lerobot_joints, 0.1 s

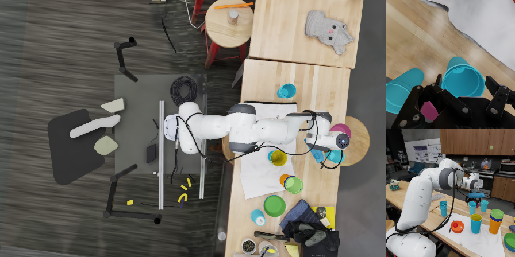R joints 3 29 -9 -95 5 123 -38, 671 -56 109, -3 1 -100, -50 87 2, 88. Camera 54 -4 2015, -2 0 -100, 100 0 -2
{"j1.pos": 3.3, "j2.pos": 28.7, "j3.pos": -9.5, "j4.pos": -94.5, "j5.pos": 5.5, "j6.pos": 122.9, "j7.pos": -38.1, "grip.pos": 100}

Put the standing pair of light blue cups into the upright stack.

{"j1.pos": 3.1, "j2.pos": 29.2, "j3.pos": -9.3, "j4.pos": -94.9, "j5.pos": 6.0, "j6.pos": 125.1, "j7.pos": -38.4, "grip.pos": 100}
